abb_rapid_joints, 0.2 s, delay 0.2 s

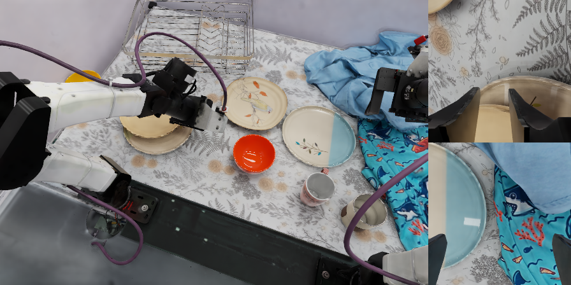R joints 4 93 75 -37 -2 -2, 394 -271 149, 57 7 -82, 13 -99 0, 91. L joints -21 72 34 -19 11 71, 280 202 61, 45 -36 -82, -88 -2 -48, 26. Camera -124 1 697, 46 16 -87, 34 -94 0
T_ROB_R: MoveAbsJ [4.0,93.2,74.7,-37.0,-2.3,-2.2], vmax, fine, tool0;
T_ROB_R: g_MoveTo 91.5;
T_ROB_L: MoveAbsJ [-20.6,71.8,34.5,-18.9,10.9,70.7], vmax, fine, tool0;
T_ROB_L: g_MoveTo 25.9;

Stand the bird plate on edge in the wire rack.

T_ROB_L: MoveAbsJ [-16.5,76.2,37.1,-14.1,15.6,11.1], vmax, fine, tool0;
T_ROB_L: g_MoveTo 25.1;
